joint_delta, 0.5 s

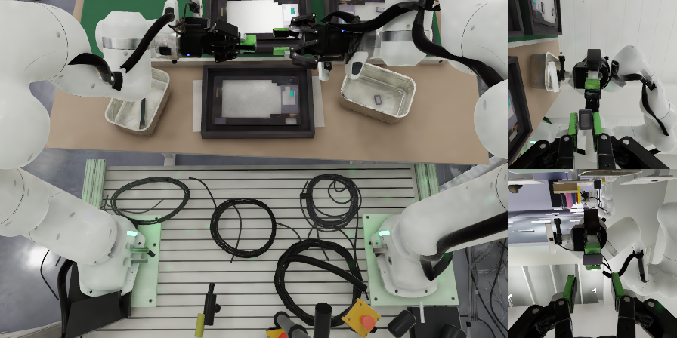R joints 16 0 -1 -143 101 100 38, 419 -46 204, 0 100 -1, -100 0 -1, 39. L joints -27 -1 6 -141 -103 107 52, 418 17 198, 0 -100 -9, -1 -9 100, 16. Camera -144 10 973, 31 0 -95, 0 -100 0

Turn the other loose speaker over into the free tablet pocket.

R514509513509527512501499 L503512503492463454520484
